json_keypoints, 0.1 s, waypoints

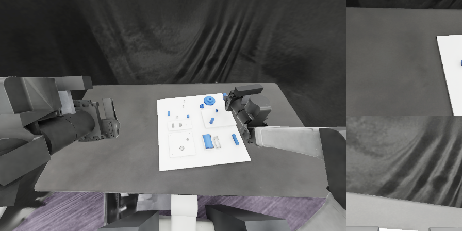R 548 -226 77, 99 10 -14, 10 -99 1, 9. L 340 247 221, 73 0 -68, 0 -100 0, 73. Camera 157 37 547, 54 1 -84, -4 -100 -4
{"right": {"points": [429.9, -237.8, 94.2, 546.6, -211.2, 77.2, 549.6, -240.5, 77.6]}, "left": {"points": [251.8, 247.3, 302.1, 339.7, 200.7, 220.4, 340.0, 294.1, 220.8]}}

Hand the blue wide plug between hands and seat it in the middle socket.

{"right": {"points": [399.3, -199.9, 116.6, 516.7, -177.1, 103.0, 518.9, -197.0, 103.1]}, "left": {"points": [255.4, 236.8, 298.3, 343.2, 212.2, 216.5, 343.4, 261.5, 216.7]}}
